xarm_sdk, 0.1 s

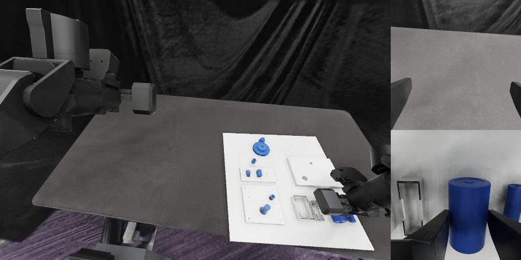R 214 -356 35, 0 0 -100, 7 -100 0, 28. L 352 241 290, 79 -2 -62, -1 -100 2, 86. Camera 43 40 553, 64 7 -77, 10 -99 0
right.set_servo_cartesian([214.3, -356.4, 34.8, -179.8, 0.2, 3.9])
right.set_gripper_position(279)
left.set_servo_cartesian([352.0, 240.7, 290.2, 177.9, -51.7, 0.9])
left.set_gripper_position(850)

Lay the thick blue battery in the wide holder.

right.set_servo_cartesian([214.6, -356.6, 40.8, -179.8, 0.2, 3.9])
right.set_gripper_position(0)
left.set_servo_cartesian([352.0, 240.7, 290.2, 178.0, -51.8, 0.9])
